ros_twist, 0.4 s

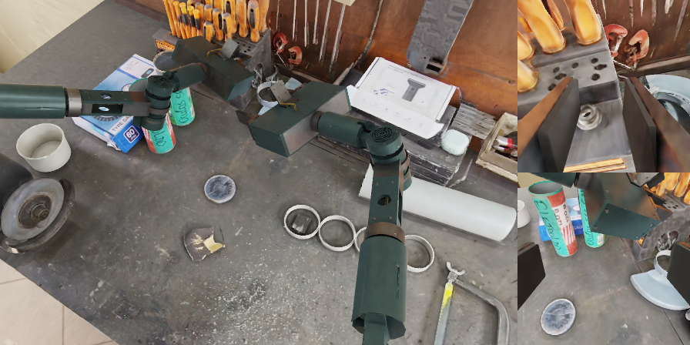R 675 32 228, 24 85 -47, 96 -27 0, 80. L 833 186 154, 90 2 -44, -8 -97 -21, 26. Camera 214 -255 813, 47 30 -83, 53 -84 0

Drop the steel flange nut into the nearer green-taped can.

right_twist: {linear: {x: 0.000, y: 0.000, z: 0.000}, angular: {x: 0.00, y: 0.00, z: 0.00}}
right_gripper: {position: 0.080}
left_twist: {linear: {x: -0.001, y: 0.005, z: -0.003}, angular: {x: 0.00, y: 0.02, z: 0.02}}
left_gripper: {position: 0.026}
